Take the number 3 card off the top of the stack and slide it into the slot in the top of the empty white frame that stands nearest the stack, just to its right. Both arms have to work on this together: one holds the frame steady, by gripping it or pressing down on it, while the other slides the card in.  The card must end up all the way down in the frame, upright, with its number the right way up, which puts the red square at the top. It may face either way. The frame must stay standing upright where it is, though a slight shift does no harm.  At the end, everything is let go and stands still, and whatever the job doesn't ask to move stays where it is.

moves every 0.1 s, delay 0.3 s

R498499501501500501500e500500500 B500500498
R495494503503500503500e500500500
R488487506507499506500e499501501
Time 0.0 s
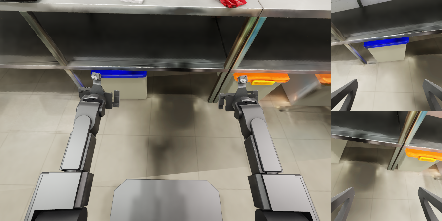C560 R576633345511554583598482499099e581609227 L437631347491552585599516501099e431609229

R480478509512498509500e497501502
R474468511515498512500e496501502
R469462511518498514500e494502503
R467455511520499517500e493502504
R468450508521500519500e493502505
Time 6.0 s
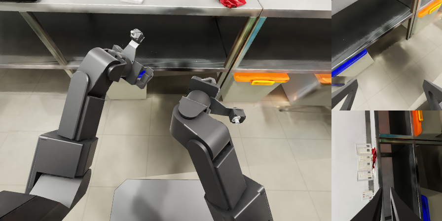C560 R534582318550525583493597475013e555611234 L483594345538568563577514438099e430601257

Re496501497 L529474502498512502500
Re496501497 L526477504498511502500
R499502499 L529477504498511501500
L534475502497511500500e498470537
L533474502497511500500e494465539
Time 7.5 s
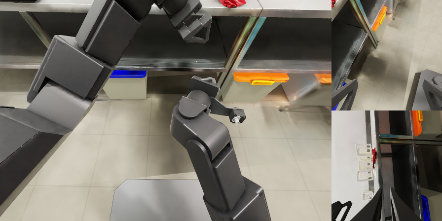C560 R534581318550525583493597476013e554612233 L526560342564574521531500405099e437567299

L506496504498502501500e495476510
L508495501498503500500e493472510
L501493505502502503500
L499495506
L502498504499501501500e495477507
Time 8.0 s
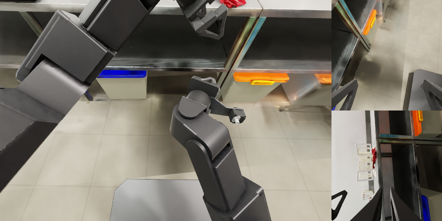C560 R534581318550525583493597476013e554612233 L532555342564575516523501403099e437555304

L505496502e494471508
L496496508502499504500
L495497507
L497502503
L497502503
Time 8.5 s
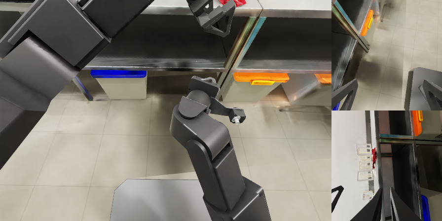C560 R534581318550525583493597476013e554612233 L534553343564576514521501402099e436547307

L497501502
L497501502
L499500502
hold
hold
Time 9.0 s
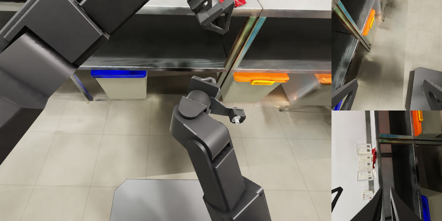C560 R534581318550525583493597476013e554612233 L533553343563576514521501402099e436546307

hold
hold
hold
hold
hold
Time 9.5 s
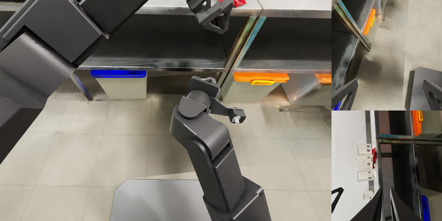C560 R534581318550525583493597476013e553612233 L533553344563576515522501402099e435546308

B504503500
B507506500
B511509500
B514512501
B516513501
B517514500
B517514500
B517513500
B516513500
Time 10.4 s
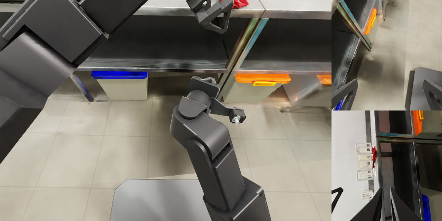C561 R532581321549525584493597475013e553611236 L530553347563576516523501403099e433545309

B516513500
B516513501
B516513501
B516514501
B517514500
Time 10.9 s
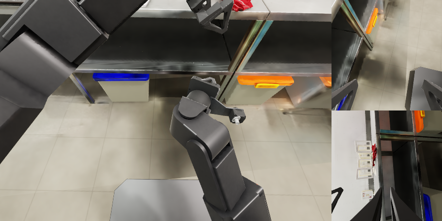C560 R529578323549525583493597476013e549608238 L527550348563576515522501403099e430542312

B517514500
B517513501
B517513501
B516513500
B516513500
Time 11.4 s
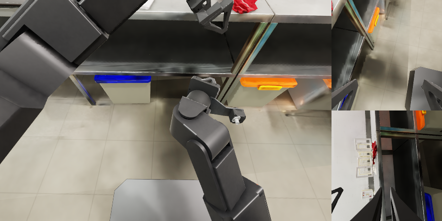C560 R533579322549525583493597476013e554609237 L532551347563576515522501403099e435543310

B516513501
B516513501
B516514501
B516514500
B517514500
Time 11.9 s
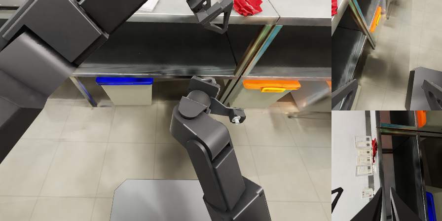C560 R531580321550525583493597476013e551611236 L530552346563576515522501402099e433545310

B517513501
B517513501
B517513500
B516513501
B516514501
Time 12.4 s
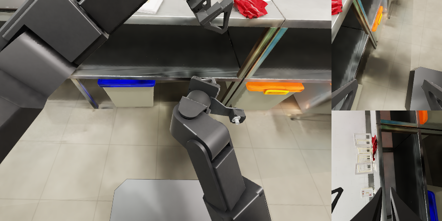C560 R534579320550525583493597476013e554609235 L532551345563576515522501403099e435544309

B516514500
B516514500
B517513501
B517513501
B517513501
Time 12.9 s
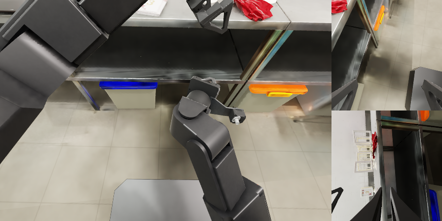C560 R533580321549525583493597476013e554610236 L532552346563576515523501403099e435544309

B516513501
B516513500
B516513500
B516513501
B516514501
